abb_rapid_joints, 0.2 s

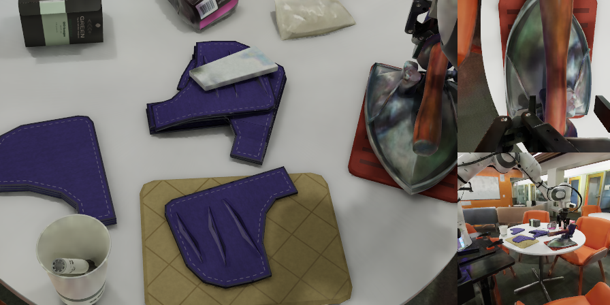R joints -15 54 -3 -77 6 131 -3, 712 -211 148, 2 4 -100, 33 94 4, 68. Camera -14 191 871, 60 -9 -79, -5 -100 8
MoveAbsJ [-14.9,53.5,-3.0,-76.6,6.5,131.1,-2.5], vmax, fine, tool0;
g_MoveTo 67.9;

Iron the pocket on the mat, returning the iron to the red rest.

MoveAbsJ [-13.9,55.0,-4.3,-74.1,4.8,129.2,-1.5], vmax, fine, tool0;
